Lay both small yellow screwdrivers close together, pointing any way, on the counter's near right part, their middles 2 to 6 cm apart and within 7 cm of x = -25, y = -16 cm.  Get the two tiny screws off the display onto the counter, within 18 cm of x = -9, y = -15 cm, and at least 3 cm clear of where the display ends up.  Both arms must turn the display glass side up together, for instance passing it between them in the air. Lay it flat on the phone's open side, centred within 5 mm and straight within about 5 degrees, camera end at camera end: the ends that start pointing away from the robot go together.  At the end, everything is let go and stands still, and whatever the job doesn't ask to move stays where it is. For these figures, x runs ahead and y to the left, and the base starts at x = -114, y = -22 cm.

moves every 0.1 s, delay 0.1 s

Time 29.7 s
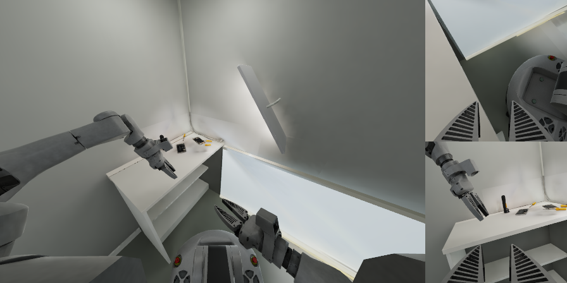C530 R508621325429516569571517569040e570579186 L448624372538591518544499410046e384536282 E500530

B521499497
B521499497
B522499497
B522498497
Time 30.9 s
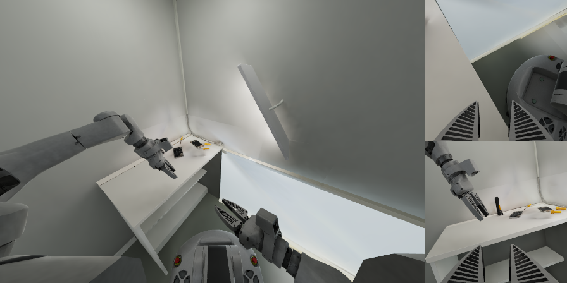C531 R509624323430516570571517568040e568581184 L449626371538591517543499410046e384539282 E500530

B522498497
B522498497
B522499497
B521499497
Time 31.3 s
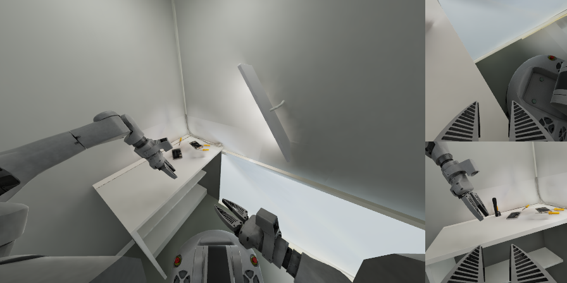C530 R506618323429516569571517569040e567575184 L445620369538591518544499410046e382533280 E500530

B521499497
B521499497
B521499497
B522499498
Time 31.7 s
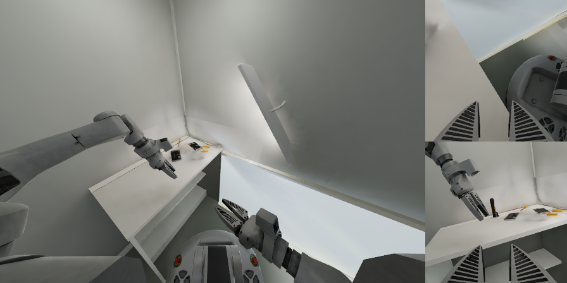C531 R508623325429516569571517569040e570580187 L448625372538591518544499410046e384538282 E500530

B522498497
B522498497
B522498497
B522499497
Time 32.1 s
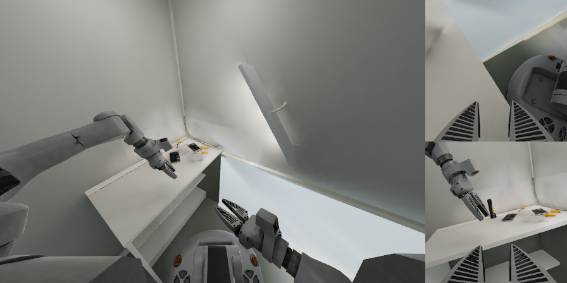C530 R508621323430516569571517568040e569578184 L448623370538591517543499410046e384535281 E500530

B521499497
B521499497
B521499497
B521498497
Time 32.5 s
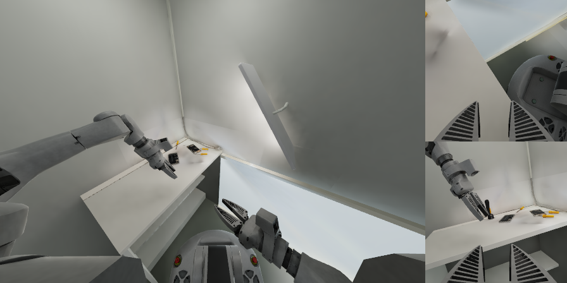C531 R508624324429516569571517569040e569582185 L448627371538591518544499410046e384539281 E500530

B522498498
B522498497
B522499497
B522499497
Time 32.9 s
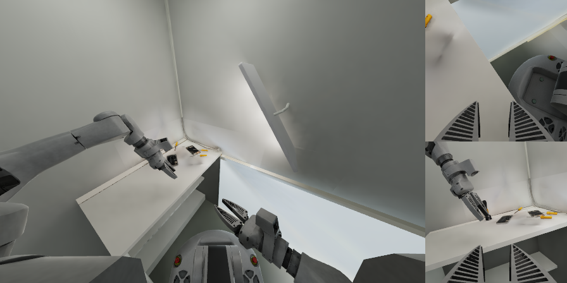C531 R507624322430516569571517568040e568581183 L447626369538591517544499410046e383538279 E500530

B522499497
B522499497
B521499497
B521499497
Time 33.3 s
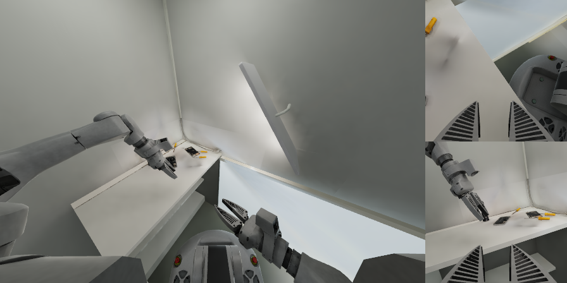C530 R509621324429516568570517569040e571579186 L448624370538591518545499411046e385536280 E500530

B521498497
B521498497
B522498498
B522499498
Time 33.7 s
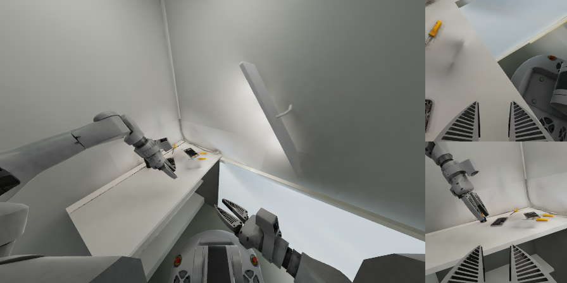C530 R507622321429516569571517569040e568580183 L447625368538591518544499410046e383537279 E500530

B522499497
B522499497
B522499497
B522499497
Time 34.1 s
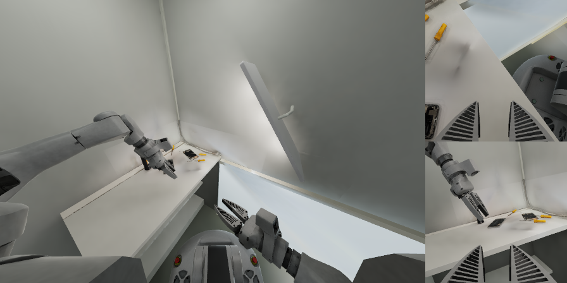C530 R508623324429516569571517569040e569580185 L448625371538591518544499410046e384537282 E500530

B521498497
B521498497
B521498498
B521499497
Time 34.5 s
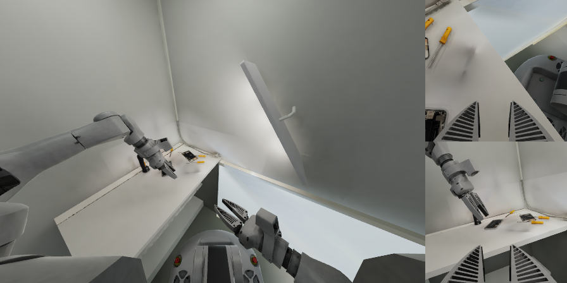C530 R511619326429516569571517569040e572576188 L450621373538591518544499410046e387534283 E500530

B522499497
B522500493
B522501489
B521503485
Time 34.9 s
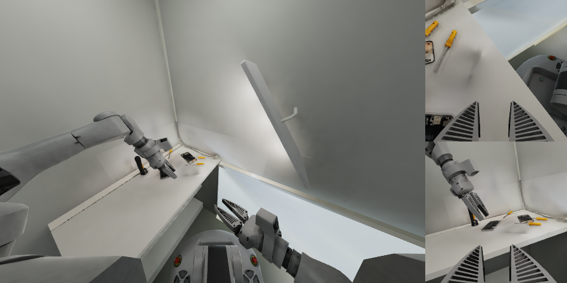C531 R511624326430516570572517568040e570581186 L451626373538591517543499410046e386539284 E500530

B521504483
B521504482
B521505482
B521506482
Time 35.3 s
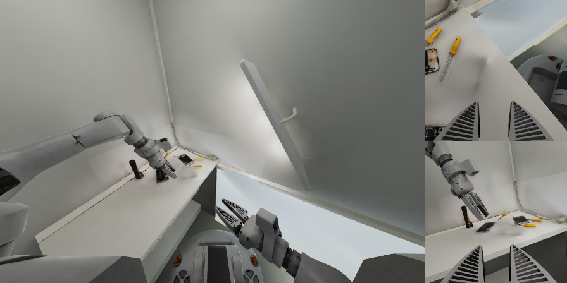C530 R507621324430516570571517568040e567578185 L447623371538591517543499410046e383536283 E500530

B521506483
B520507483
B520507483
B520507482
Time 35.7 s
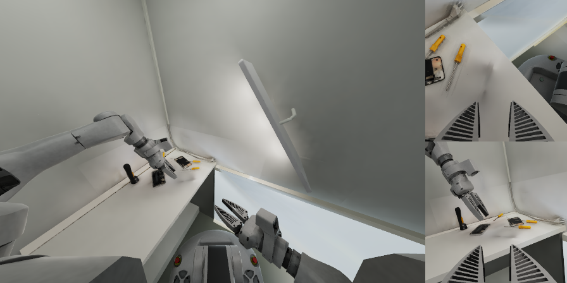C531 R508620322430516570572517568040e567578183 L448623370538591517543499410046e384535281 E500530

B520507482
B521507482
B521507482
B521507482
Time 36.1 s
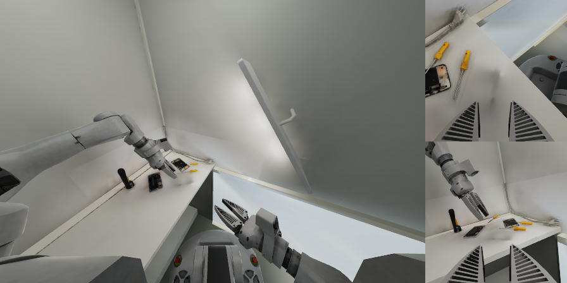C530 R511624325431516571572517567040e569581185 L452626373538591517542499409046e386539285 E500530

B520507483
B520507483
B520507482
B520507482
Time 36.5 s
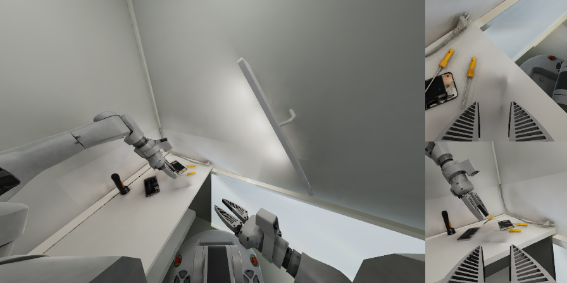C531 R510623322430516570571517568040e569580183 L450625369538591517543499410046e385538281 E500530

B520507482
B520507482
B520507483
B521507482
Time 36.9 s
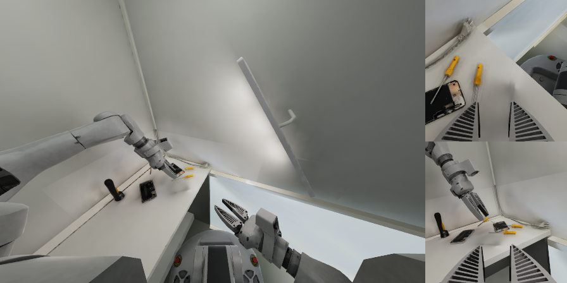C530 R510624326430516570572517568040e569582187 L450627374538591517542499409046e385539286 E500530

B521507482
B521507482
B521506482
B520506483
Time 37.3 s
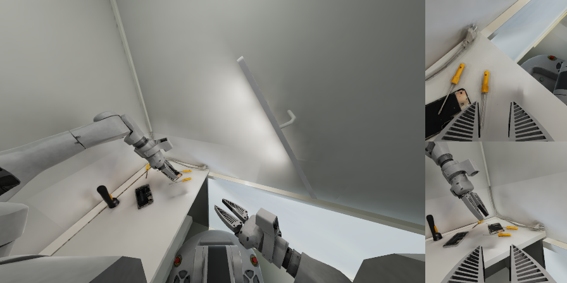C530 R510620324430516570571517568040e570578185 L450623371538591517543499410046e386535282 E500530

B520506483
B520506482
B521505482
B516504487
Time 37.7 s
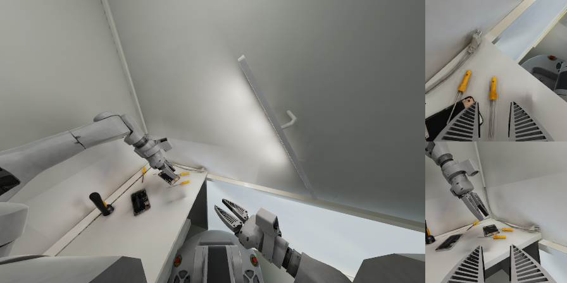C530 R509621324430516570571517568040e569578185 L449624371538591517543499410046e385536282 E500530

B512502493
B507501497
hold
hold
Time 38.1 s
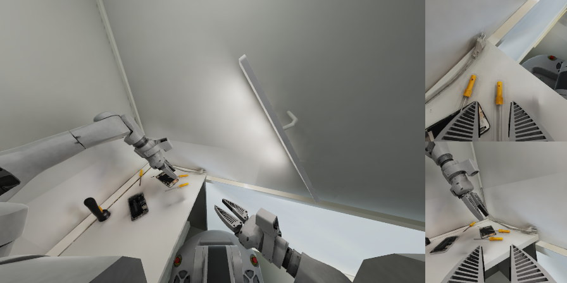C531 R507627323429516569571517569040e568584184 L447629369538591518544499410046e384542280 E500530

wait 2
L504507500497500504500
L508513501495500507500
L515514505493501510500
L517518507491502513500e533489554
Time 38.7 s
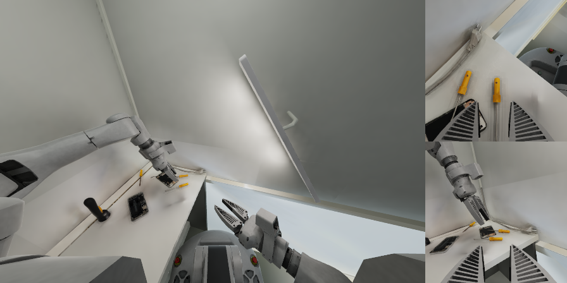C531 R507627323429516569571517569040e568584184 L448636367531595511543496410046e387543287 E500530

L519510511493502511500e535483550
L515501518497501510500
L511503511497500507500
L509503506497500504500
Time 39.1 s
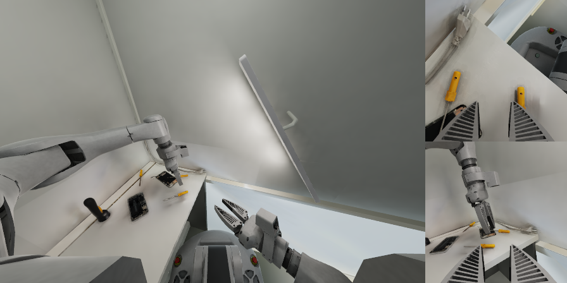C531 R507627323429516569571517569040e568584184 L454643369515599498542492410046e400539305 E500530

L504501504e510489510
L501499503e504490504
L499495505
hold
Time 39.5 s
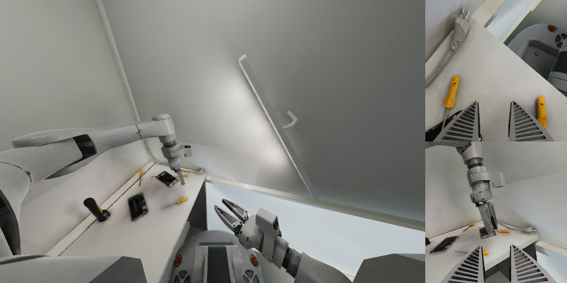C531 R507627323429516569571517569040e568584184 L455644370513599497542492410046e404537309 E500530

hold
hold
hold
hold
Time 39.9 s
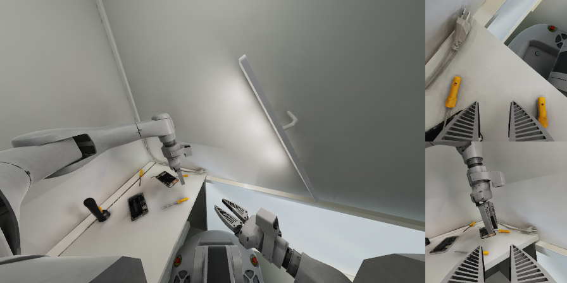C531 R507627323429516569571517569040e568584184 L455643370513599497542492410046e403537308 E500530

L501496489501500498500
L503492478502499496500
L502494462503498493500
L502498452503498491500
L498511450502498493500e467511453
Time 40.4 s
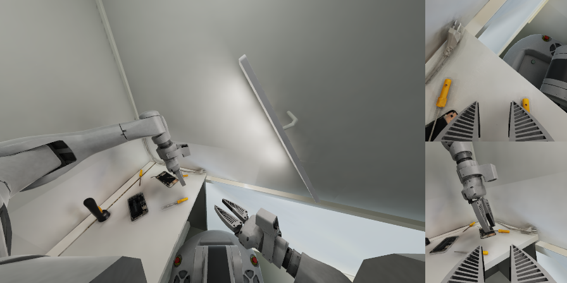C531 R507627323429516569571517569040e568584184 L459638362522597504542494410046e395539299 E500530

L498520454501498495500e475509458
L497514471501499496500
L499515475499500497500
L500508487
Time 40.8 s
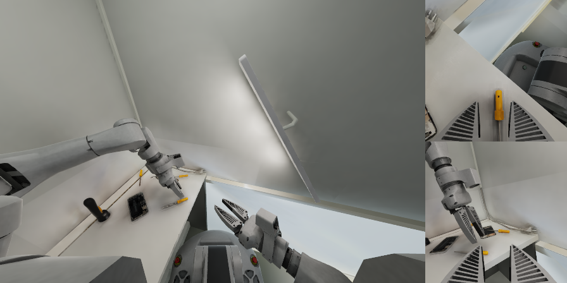C531 R507627323429516569571517569040e568584184 L459642348530595507544493410046e385542284 E500530

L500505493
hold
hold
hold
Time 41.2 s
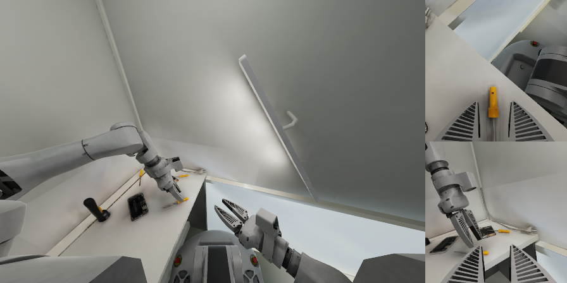C531 R507627323429516569571517569040e568584184 L459643345530595506544492411046e384543282 E500530

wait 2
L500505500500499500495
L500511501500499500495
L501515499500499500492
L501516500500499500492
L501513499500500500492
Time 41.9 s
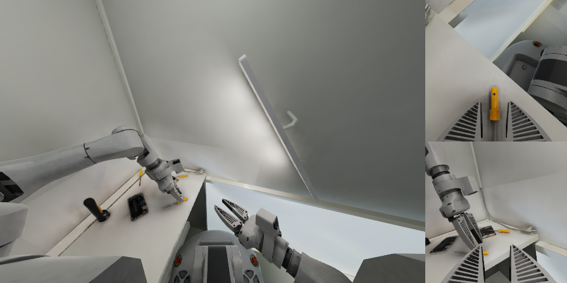C531 R507627323429516569571517569040e568584184 L459647346530595507545493411036e385545282 E500530

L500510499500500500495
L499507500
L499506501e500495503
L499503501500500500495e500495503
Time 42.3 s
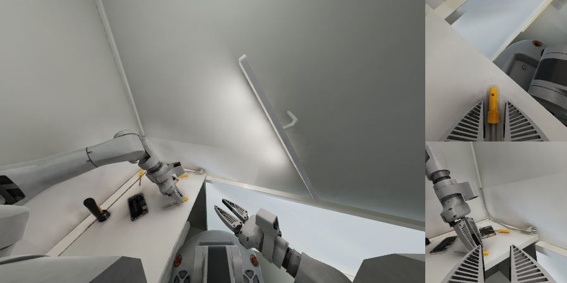C531 R507627323429516569571517569040e568584184 L459651344530595507545492411030e385546281 E500530

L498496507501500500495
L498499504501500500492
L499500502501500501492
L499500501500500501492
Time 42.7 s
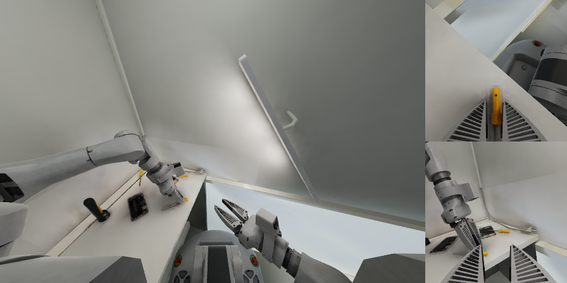C531 R507627323429516569571517569040e568584184 L459651345531595507545492411020e385545282 E500530

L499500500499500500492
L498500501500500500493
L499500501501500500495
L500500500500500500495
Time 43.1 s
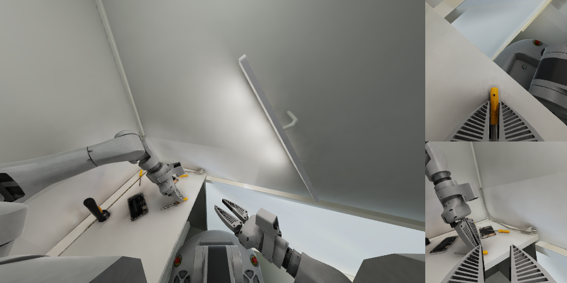C531 R507627323429516569571517569040e568584184 L459651346530595507545492411011e385545282 E500530

L501500499499500500495
L501500500500500500506
hold
hold
